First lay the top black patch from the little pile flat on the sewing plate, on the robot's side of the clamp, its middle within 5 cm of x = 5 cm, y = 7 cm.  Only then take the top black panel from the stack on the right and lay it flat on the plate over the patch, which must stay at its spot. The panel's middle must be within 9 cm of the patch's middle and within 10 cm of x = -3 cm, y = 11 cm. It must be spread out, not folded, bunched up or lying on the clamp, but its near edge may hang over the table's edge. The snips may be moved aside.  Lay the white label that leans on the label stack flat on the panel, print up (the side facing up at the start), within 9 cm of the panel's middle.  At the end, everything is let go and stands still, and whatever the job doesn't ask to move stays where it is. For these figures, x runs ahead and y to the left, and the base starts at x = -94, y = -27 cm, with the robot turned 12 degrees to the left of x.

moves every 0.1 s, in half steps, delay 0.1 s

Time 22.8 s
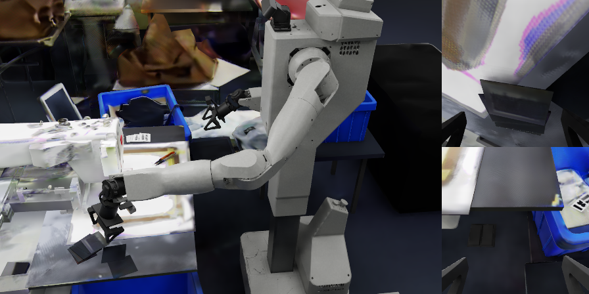C534 R481780711421560491489500599089e631763723 L398780530466594502561524425089e525715532 E492555

L500494496
L500496496
L500496496
L500494496
L500494498
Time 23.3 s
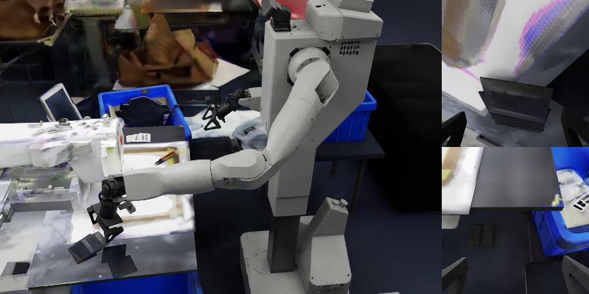C534 R481780711421560491489500599089e632763723 L398780529466594501562524425089e524715532 E492555

R500496500 L500494500
L500496500
L500496498
hold
L500496500
R500496500 L500496500
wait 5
R500496500
R500496500
hold
R500496500
hold
hold
L498512500
L494530498500498500500
L494534502
L495532514
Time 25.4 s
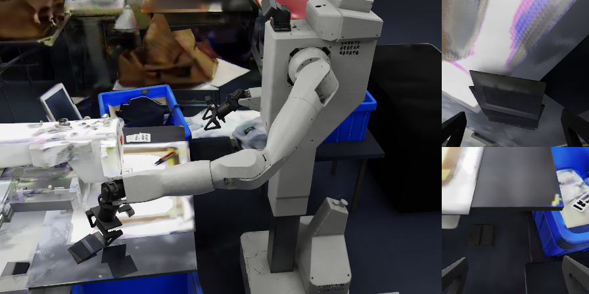C534 R481780711421560491489500599089e632763723 L397781526465594499563523426089e524716532 E492555

L493520524
L489508524
L491504516496500494500
L494508510488500489500e473484517
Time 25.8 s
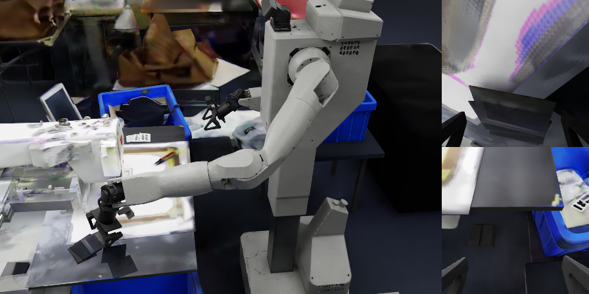C534 R481780711421560491489500599089e632763723 L396785528466594500563523426089e522717535 E492555

R500496500 L493506512483500487500e465480523
L489496512483500487500
L489494512483500487500
L493500512483502487500
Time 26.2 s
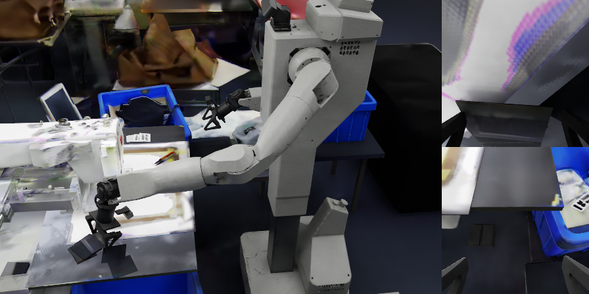C534 R481780711421560491489500599089e632763723 L396788528476596488565507425089e517715539 E492555

L495502512492502492500
L495500512
L498500506500500500485
L502500502500500498485
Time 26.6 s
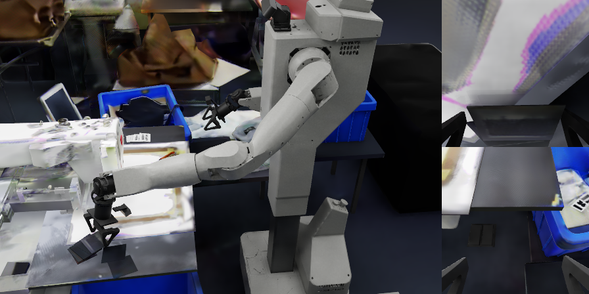C534 R481780711421560491489500599089e632763723 L395788530480596483565500424082e513715543 E492555

L502500502500500498492
L502498502500500500493
R498496500 L502498500500500500493
hold
